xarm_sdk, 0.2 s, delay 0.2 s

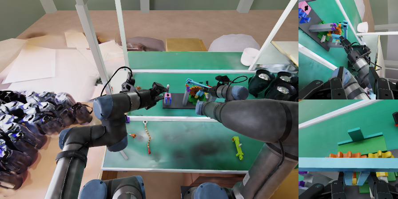R 638 -356 167, 70 26 -66, 0 -93 -37, 37. L 381 -49 409, 59 -70 -40, 20 -36 91, 40. Camera -85 -1 914, 65 2 -76, 3 -100 -1
right.set_servo_cartesian([638.3, -355.9, 166.5, -150.8, -40.6, -20.1])
right.set_gripper_position(359)
left.set_servo_cartesian([380.8, -49.0, 409.2, 113.8, -4.0, 38.6])
left.set_gripper_position(390)

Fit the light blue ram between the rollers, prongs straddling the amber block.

right.set_servo_cartesian([638.1, -350.9, 164.8, -153.5, -41.6, -18.5])
right.set_gripper_position(0)
left.set_servo_cartesian([380.8, -49.0, 409.1, 113.8, -4.0, 38.5])
